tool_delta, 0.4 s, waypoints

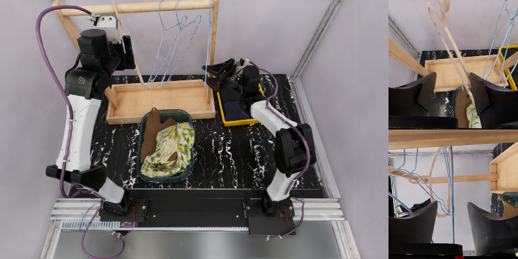R 38 629 632, -74 1 68, 0 100 -1, 57. L -253 492 584, 1 29 96, 100 2 -2, 62. Camera 966, -1 86 50, 100 2 0

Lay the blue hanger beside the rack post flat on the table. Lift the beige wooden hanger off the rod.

R500500500499501499499 L490523501537498488507
